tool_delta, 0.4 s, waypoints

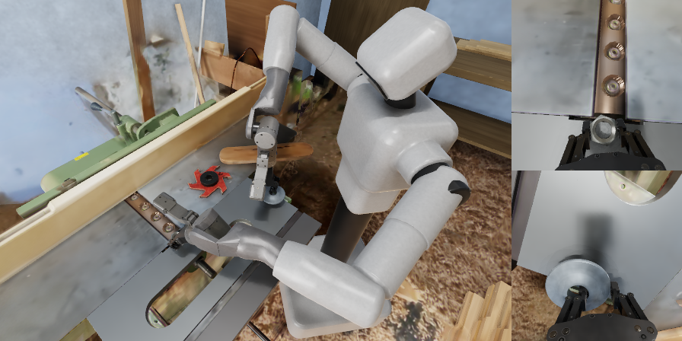R 32 714 588, 0 100 0, -98 0 19, 32. L -240 722 418, -57 74 36, 53 0 85, 35. Camera 758, 0 72 69, 100 0 0

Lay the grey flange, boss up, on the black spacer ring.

R446655481500501501468 L500500500500500500465
